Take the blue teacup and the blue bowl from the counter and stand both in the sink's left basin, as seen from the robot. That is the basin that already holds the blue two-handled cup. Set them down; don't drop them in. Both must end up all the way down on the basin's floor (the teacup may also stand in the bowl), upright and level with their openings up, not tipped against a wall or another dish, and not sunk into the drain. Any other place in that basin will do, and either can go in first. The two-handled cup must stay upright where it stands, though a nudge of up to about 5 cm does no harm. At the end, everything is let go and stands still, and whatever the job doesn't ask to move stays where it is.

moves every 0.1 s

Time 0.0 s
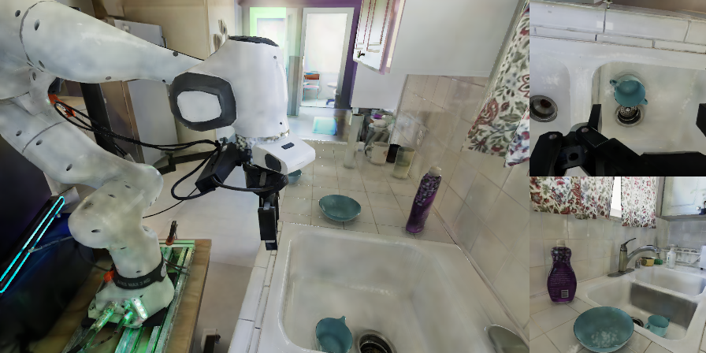C528 R504591352512599502507498600088e380515376

R507505512501502499495
R515511524503504499495
R522516536504506498500
R521515534504505499500
R522516536505506498494
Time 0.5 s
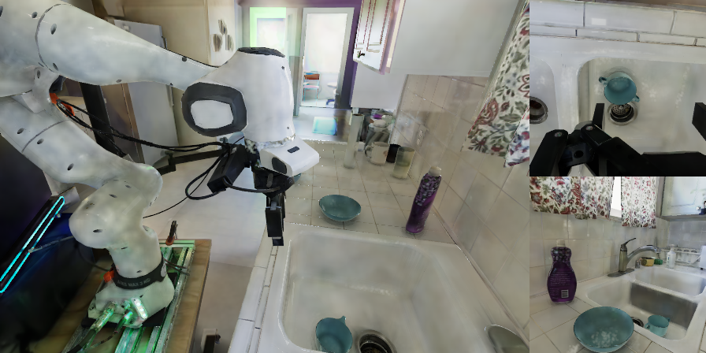C528 R509595359513599504511495599082e382514376

R524515537506508498494
R526516540507510497500
R521513534506508497500
R521514535506509497492
R522515537507510497492
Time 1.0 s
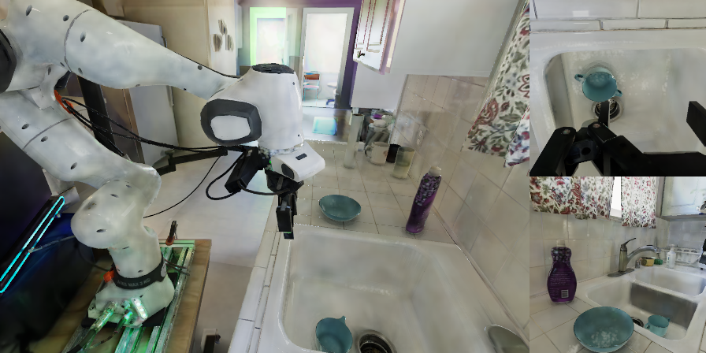C528 R516601371517598509520488597071e388511375

R525516541508511497495
R521514535507509497500
R521515535508510497492
R522516536508511497492
R524517540509512497495
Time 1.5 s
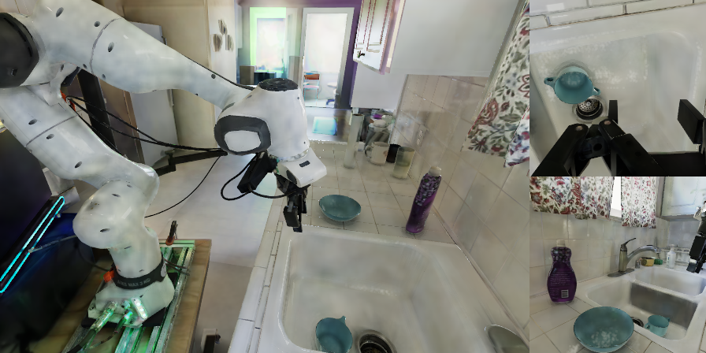C528 R524606384522596516530478593060e395509374

R520514534507510498500
R521515536507510498493
R523515537508511497492
R525516541509511496495
R521514534507509497500
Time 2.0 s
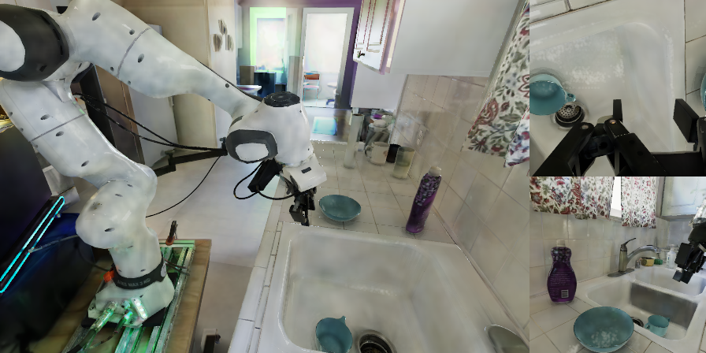C528 R532611397528594521539469586053e404507375

R521516535507509498494
R522516536507510498494
R525516539508510498494
R523513535507508498500
R522511532506507499495
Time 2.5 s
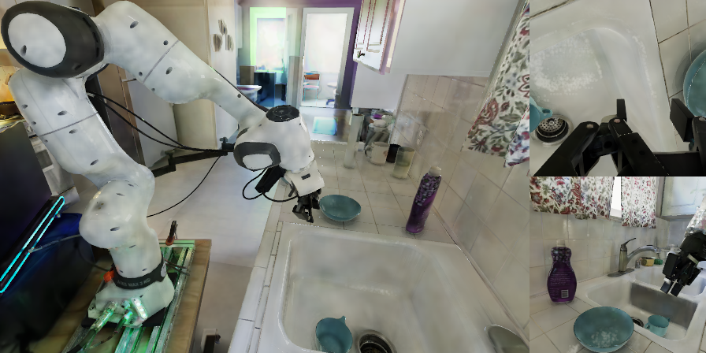C528 R538618408533591525547462580046e414506376

R522509528505506499495
R520507526504505499500
R518506524504505499500
R516504521503504499500
R514503518503504499500
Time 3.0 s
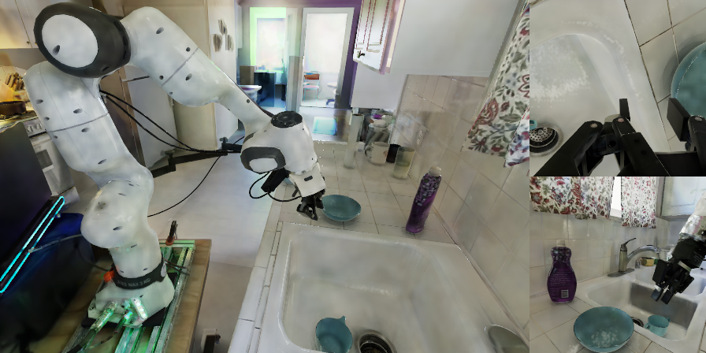C528 R542621415535590526550459576041e421506378

R513502516503503500500
R512501515503503500500
R511501515503503500500
R511501515503503499500
R509501513503502499500
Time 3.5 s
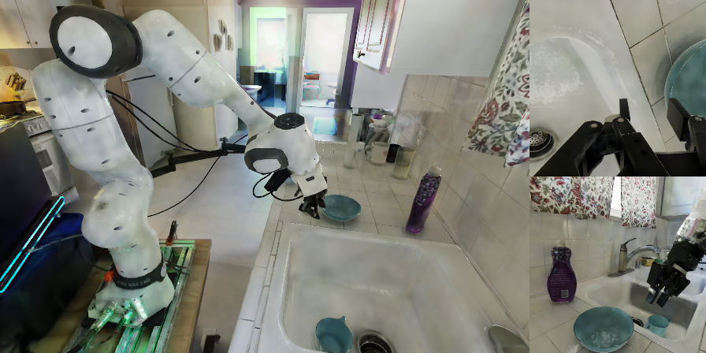C528 R545622418536590526551458575041e425506379

R508500511502502499500
R506499508
R506498507
R505497506
R505497506
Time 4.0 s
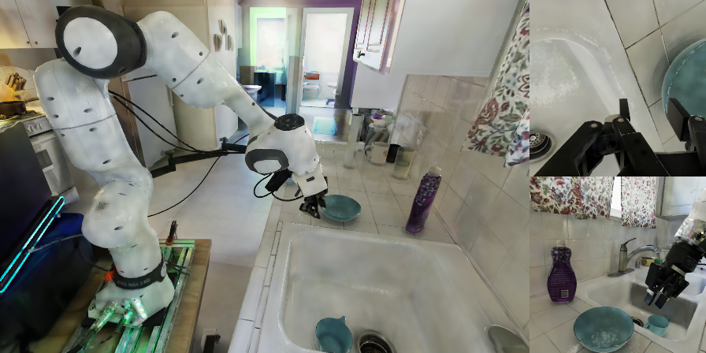C528 R545623419536589527551457574041e426506380

R504498505
R503499504
R501500502
hold
hold
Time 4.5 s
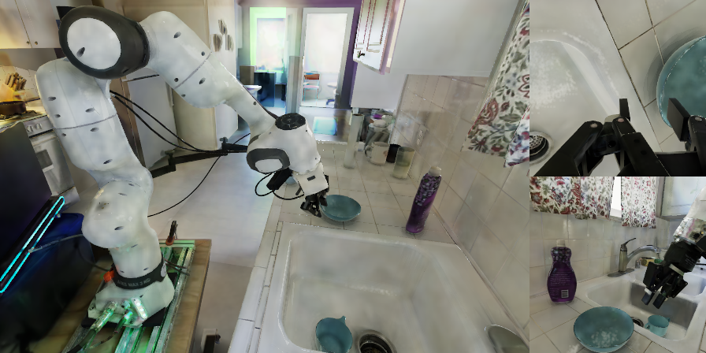C528 R546622421537589527552456573041e428506380

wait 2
R511505507
R523511515
R525513516
R528523518
R528530517
R524531513
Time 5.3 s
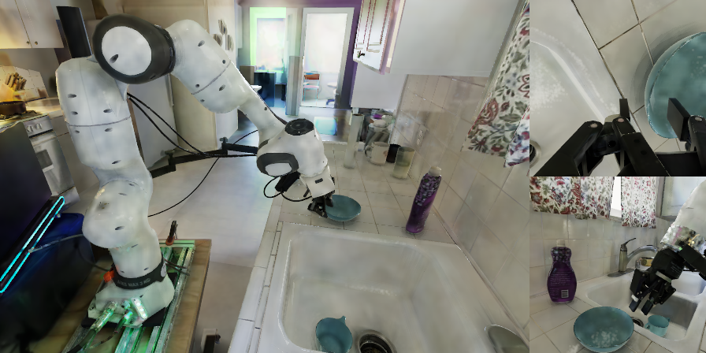C528 R554628427537589528552456573041e438508383

R520529511
R515522507
R511516505
R508508503
R505503502
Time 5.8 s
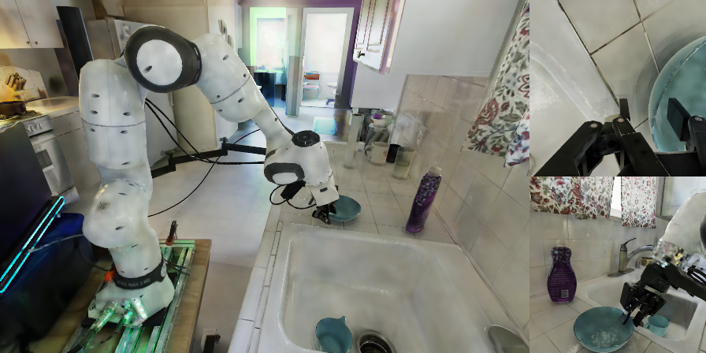C528 R558635429536589527553456573041e447511385

R503500500500498500460
R502499499500498500460
R501499499500498500462
R500499499500498500472
R500500499500498500482
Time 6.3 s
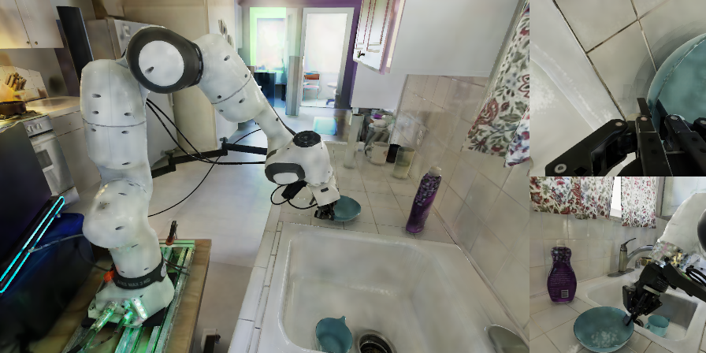C528 R558635430537589527553456572006e448512385

R500500499500498500492
hold
hold
hold
hold
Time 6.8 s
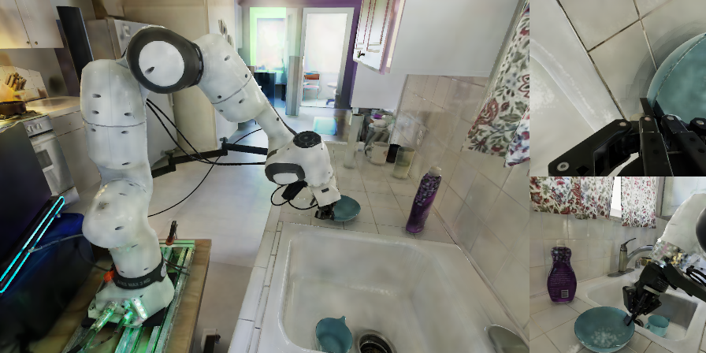C528 R558635429536589528552456573003e448512385

hold
hold
hold
R500487499
R500474498
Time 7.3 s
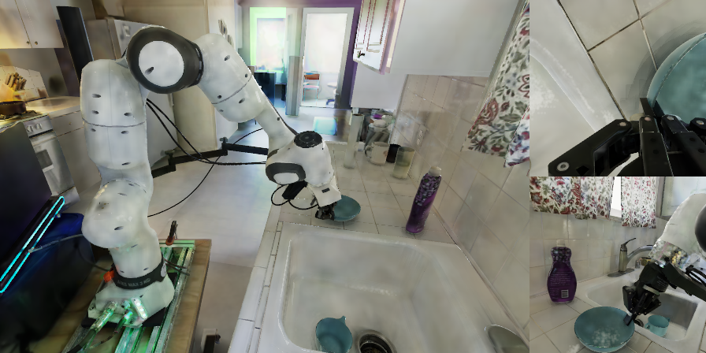C528 R559635430536589528552456573003e447511385

R503458489
R505444479
R503454479
R499468483
R496486490498503501497
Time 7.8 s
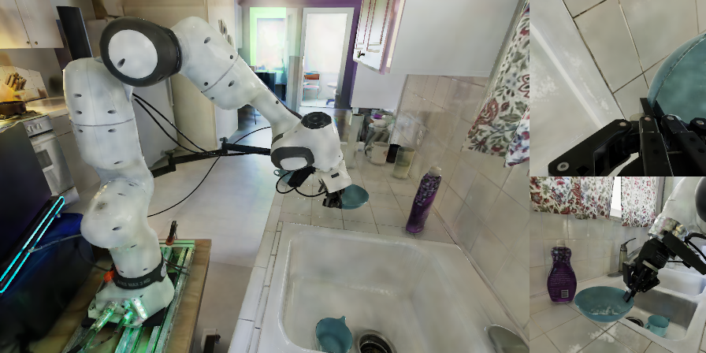C528 R562621426536588530550454574003e440509382

R494497496498502501497
R494501497498502501497
R495501497
R495500497
R496500497
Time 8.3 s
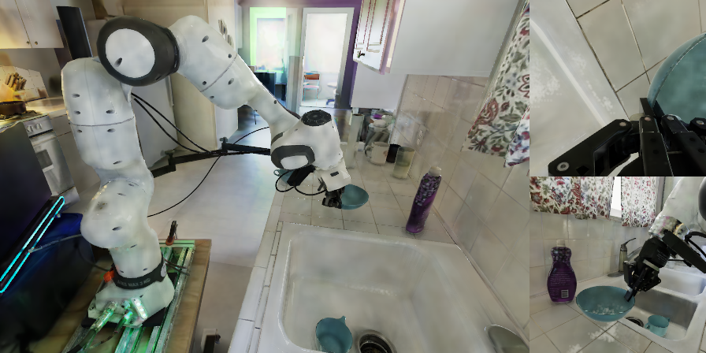C528 R561621425536589528552456574003e439508382

R496498498
R497497500
R498497500
R499498501
hold
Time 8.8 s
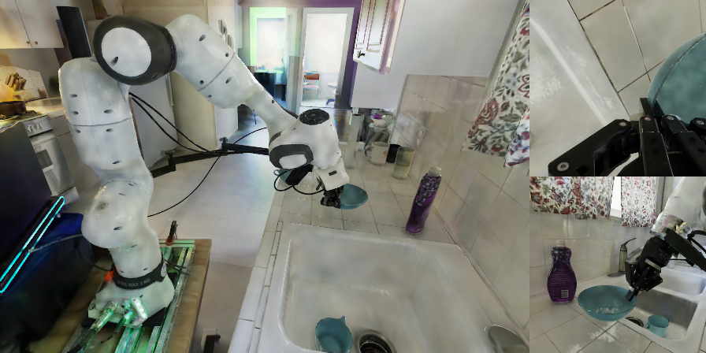C528 R560620425536589527552456574003e438508382

hold
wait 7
R507501486
R513501472
R518501462
R521501456
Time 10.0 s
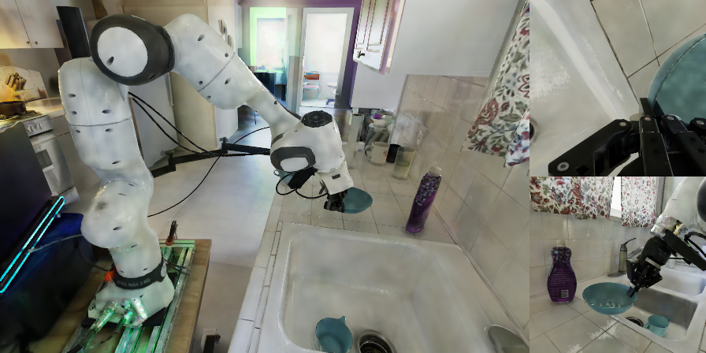C528 R562620417537589526553457573003e438508381

R523501456
R525500457
R520500472502498501497
R521501472502498501497
R522502471502497501497
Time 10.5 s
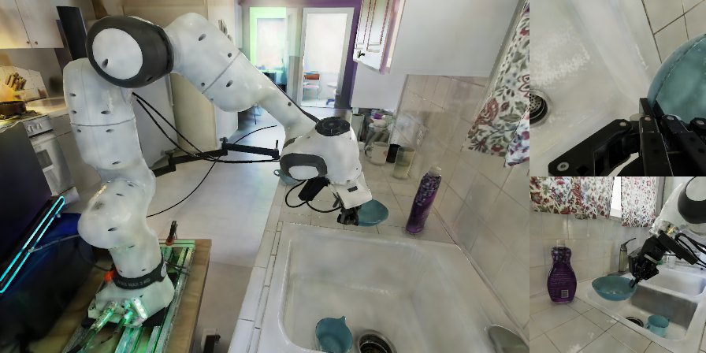C528 R567620403537589525554457573003e441509379

R524503465502497501497
R521503472502497500497
R522505470502498500497
R522507470502497500497
R524508465502497501497
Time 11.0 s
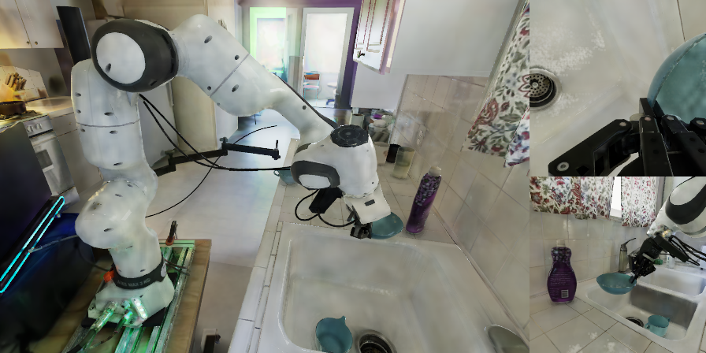C528 R573621390537589525553457573003e445510377

R521507473503497501497
R522512472503498500497
R523517472503498500497
R524522469502497500497
R523531470502497500497
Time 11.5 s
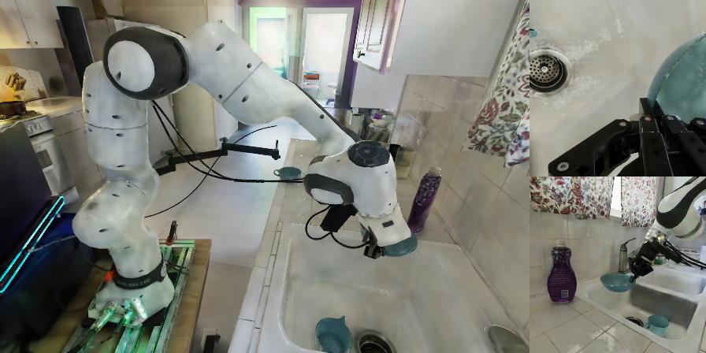C528 R578626377537590525554458573003e452513374

R522538472502497500497
R521543476503498500497
R518532485502498499497
R518534490502498499497
R517537493502498498497
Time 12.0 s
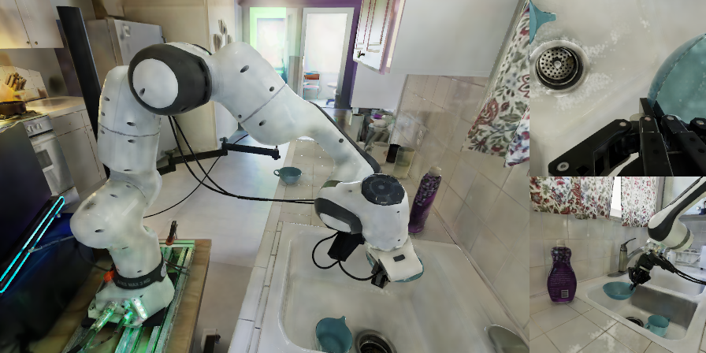C528 R581639369534590526554458573003e462519372

R517543493502498497497
R515534495502499497497
R514538495501499498497
R514540496501499497497
R515545498502499497497
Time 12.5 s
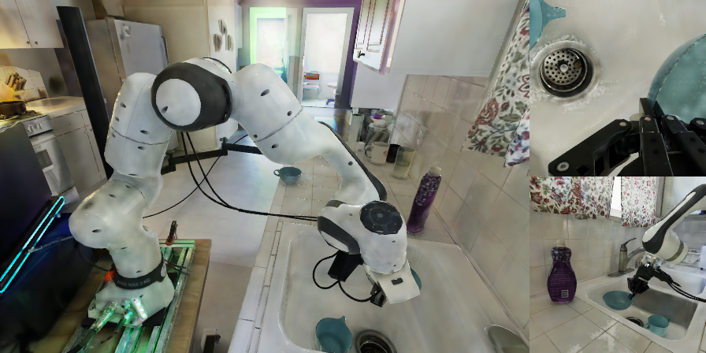C528 R582653367534590526554459574003e470525370

R513536498502499497497
R513539498502499498497
R513540498502499497497
R513544499502500497497
R512535499502500497497
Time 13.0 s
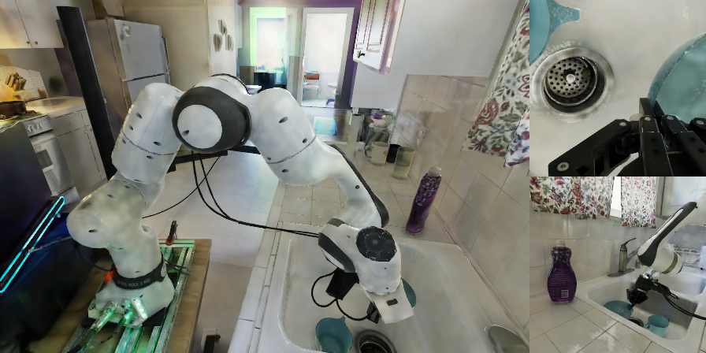C528 R583667366534590526553458574003e478532367

R512534500502500497497
R512531500502500497497
R512528500502500497497
R511525500502500497497
R511522500502500497497
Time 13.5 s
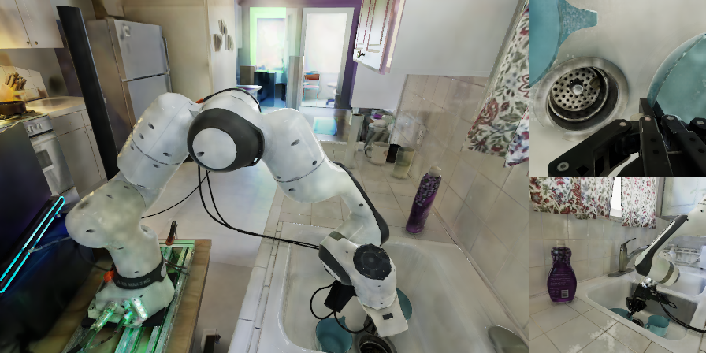C528 R583677366534590526553459574003e483538365

R511519500502500497497
R511516500501500497497
R510514500501500497497
R509511501502500497497
R509511501502500497497
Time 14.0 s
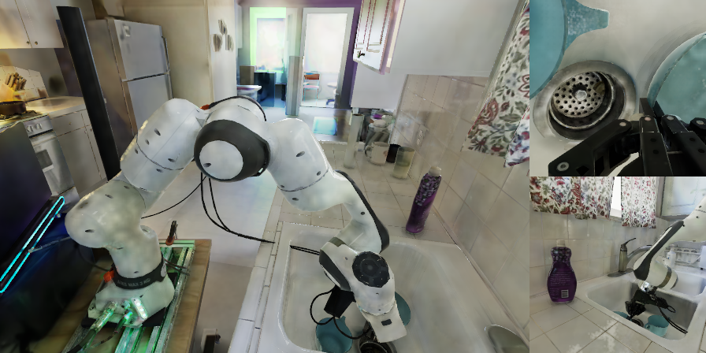C528 R583682366534590526553459574003e485542364

R509511501502500497497
R509511500502500497497
R508509500502500497497
R508507500502500497497
R508504500502500497535
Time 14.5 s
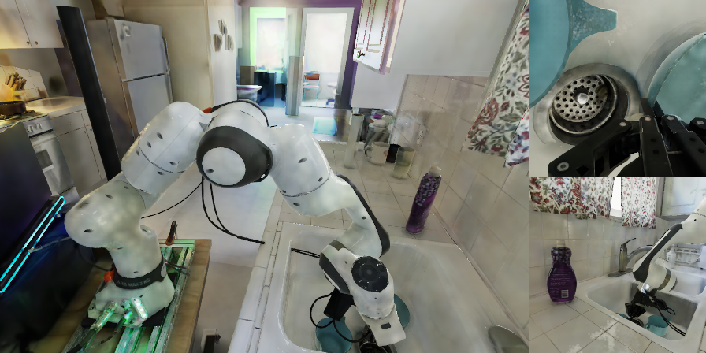C528 R584685366534590527553458574005e486544363

R508503501502501497535
R507503501501501497532
R507504501501500498523
R505504500501500498513
R504504499
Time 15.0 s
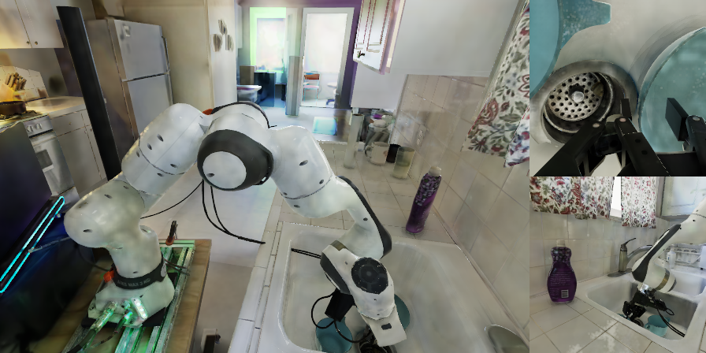C528 R585685366536589527552457573038e487545363

R502503499
hold
hold
R500498502
R500498502
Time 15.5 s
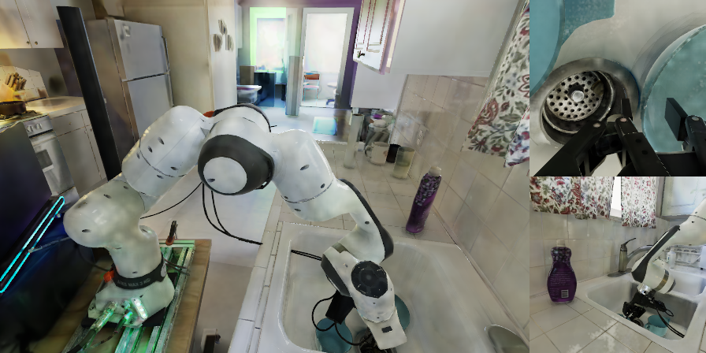C528 R586686366537589528552456573038e487546362

R499498501
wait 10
R498499500
R498500500
R497500499
R497501499
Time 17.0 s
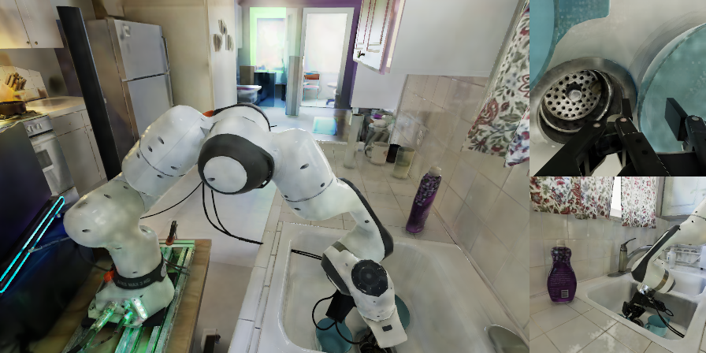C528 R586686366537589528552456573038e487546362

R498500499
R499500500
hold
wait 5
R494483496
R488466492
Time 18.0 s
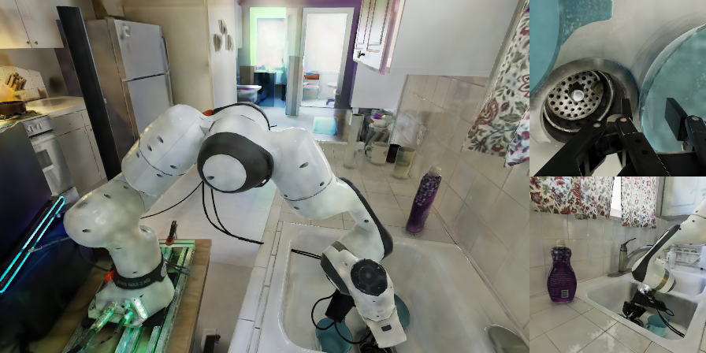C528 R585685366537589527552456573038e487545362

R485445499500498501500
R483429508500496501500
R479424525500492502500
R475425538499489503500
R470435550498485504500
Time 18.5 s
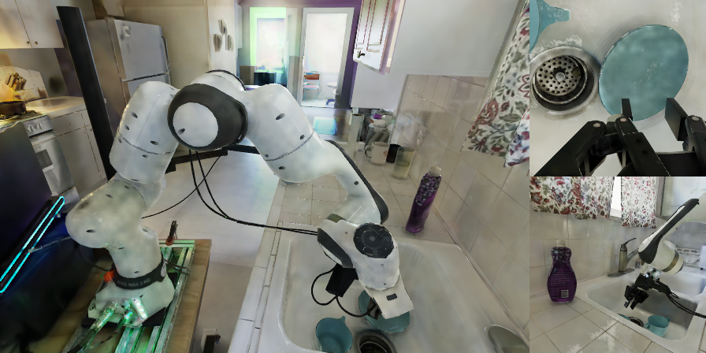C528 R582660370535589529548456576038e474529368

R467443556497484504500
R466452559496482504500
R466458561495481504500
R470467554495482504500
R474473547496483503500
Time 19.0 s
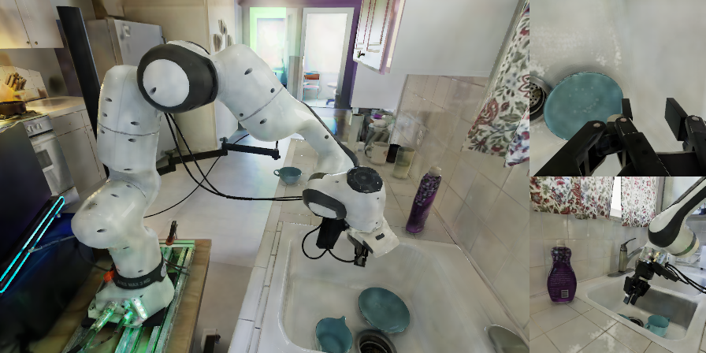C528 R572642394526591532532461586038e460517376

R477478540496485503500
R483486526497488503500
R485487526496488503500
R486487530496487503500
R485486536496486503500
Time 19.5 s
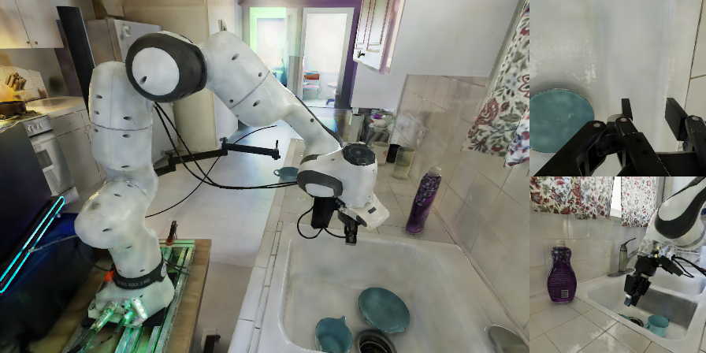C528 R566636407519593532519464591038e454514379

R488488531497488502500
R489487534497488502500
R488487535497487502500
R487486540496485502500
R491488533497488502500
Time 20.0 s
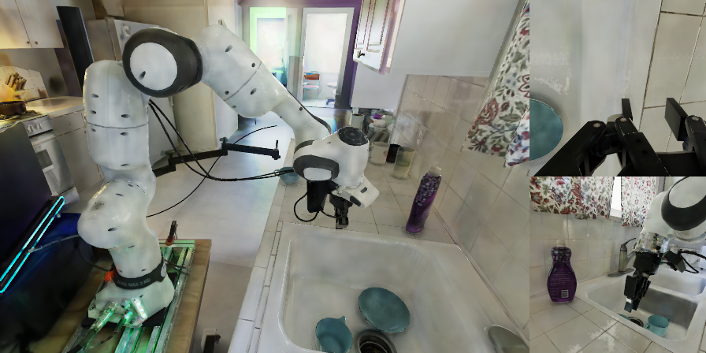C528 R560632420513594532507467594038e451512381

R492488535497487502500
R493488536497487502500
R492487540496485502500
R495489533496488501500
R495489535496488501500
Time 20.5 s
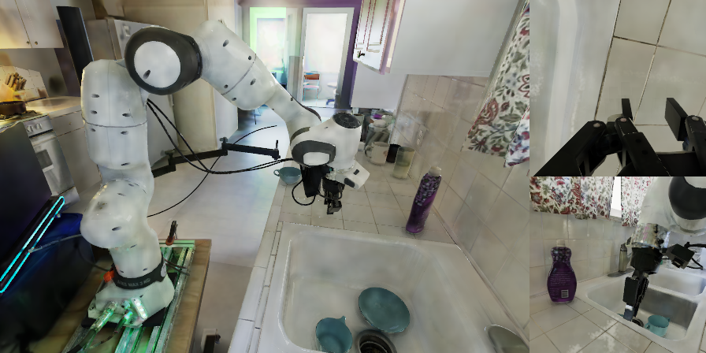C528 R555628433507595531495469595038e449512383

R494490537496487502500
R492489541496486502500
R496491534497488502500
R497492536497488502500
R497494537497488502500
